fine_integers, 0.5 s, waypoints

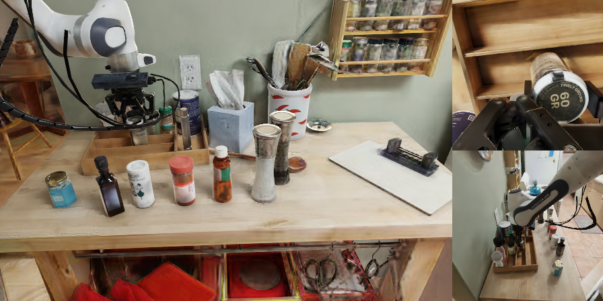R 509 258 103, 0 -1 -100, -76 64 -1, 57. Camera 176 -568 494, 55 66 -50, 76 -65 -3
50944,25850,10336,13232,-28446,189,5685

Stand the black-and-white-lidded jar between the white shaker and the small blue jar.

50423,26143,13167,13376,-28433,65,1692
